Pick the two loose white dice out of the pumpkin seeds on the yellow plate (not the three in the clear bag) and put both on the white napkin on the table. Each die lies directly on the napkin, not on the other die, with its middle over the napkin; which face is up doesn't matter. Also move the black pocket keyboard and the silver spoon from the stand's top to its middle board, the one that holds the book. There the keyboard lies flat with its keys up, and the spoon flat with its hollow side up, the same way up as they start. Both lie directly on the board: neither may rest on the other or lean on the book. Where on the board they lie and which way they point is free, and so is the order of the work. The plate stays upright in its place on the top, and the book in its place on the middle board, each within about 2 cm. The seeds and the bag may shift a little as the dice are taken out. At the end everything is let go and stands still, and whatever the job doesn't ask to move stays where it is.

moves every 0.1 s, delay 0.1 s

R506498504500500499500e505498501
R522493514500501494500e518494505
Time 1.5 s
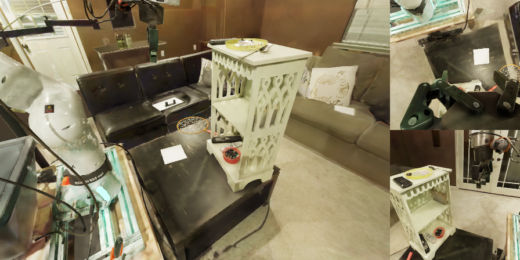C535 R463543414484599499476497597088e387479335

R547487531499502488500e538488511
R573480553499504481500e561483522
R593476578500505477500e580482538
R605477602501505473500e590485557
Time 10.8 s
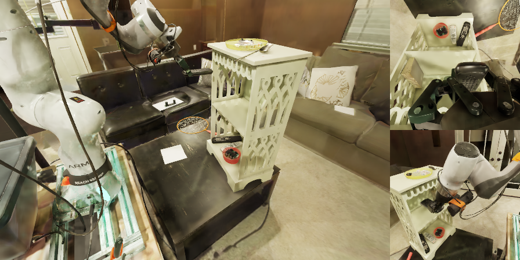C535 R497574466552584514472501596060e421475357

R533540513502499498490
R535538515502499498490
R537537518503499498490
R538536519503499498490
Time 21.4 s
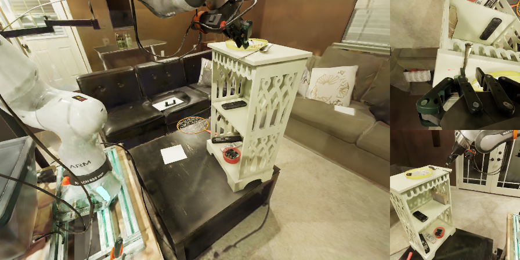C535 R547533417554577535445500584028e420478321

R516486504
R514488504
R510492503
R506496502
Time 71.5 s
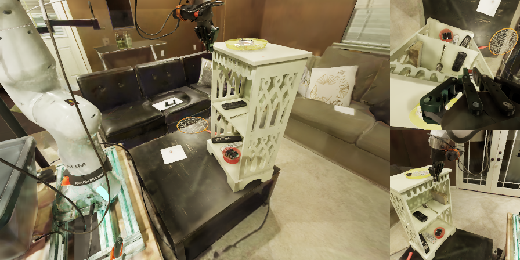C535 R518546452521596516441500581015e423474354

R482538506
R483538507499502500490
R484538508
R485538510
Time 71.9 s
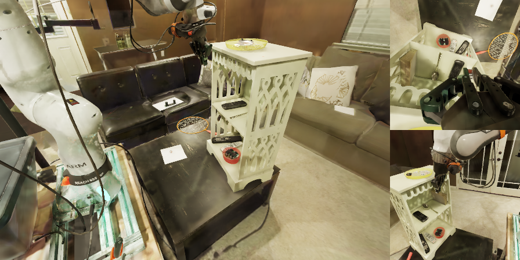C535 R511559453520597515442500581015e423474354

R487539511499501500490
R487540512
R489540513
R489541513499502500490
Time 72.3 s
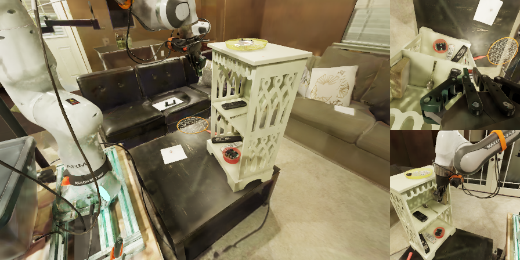C535 R506573456519597514441500581015e423475356

R489541513
R489541513
R489541514499502500490
R489542514
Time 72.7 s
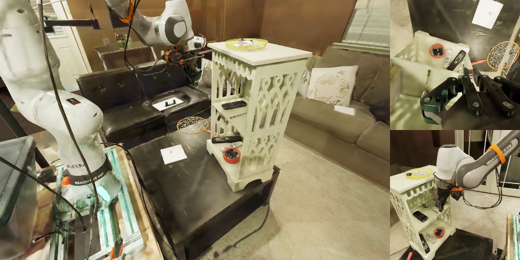C535 R500586458518597513442500581015e425476361

R490542515499502501490
R490542515
R490542515
R490543516499502500490
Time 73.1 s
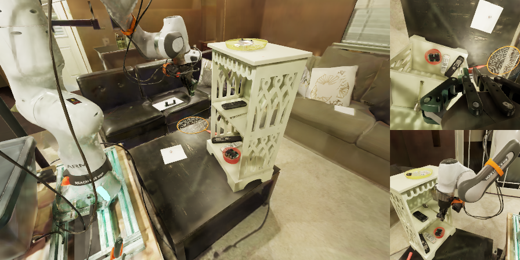C535 R495600460517598512442500581015e428478368

R490543516
R490544516499501501490
R490544516
R490545516
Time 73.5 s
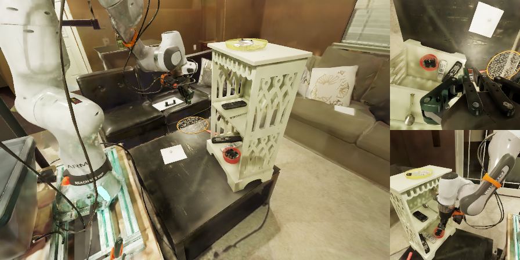C535 R490613462516598511441500581015e431481375

R490545517499502501490
R489545517
R489546518
R490546519499502501490
